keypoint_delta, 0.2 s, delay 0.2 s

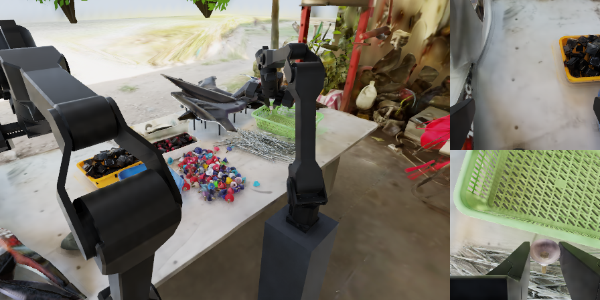R 182 367 1019, 20 83 52, 88 8 -46, 17. L -367 237 483, -52 65 55, 73 0 68, 86. Camera 518, 0 48 87, 100 0 0

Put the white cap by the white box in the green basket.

R521502520520501493490499507 L500500500500500500500499500
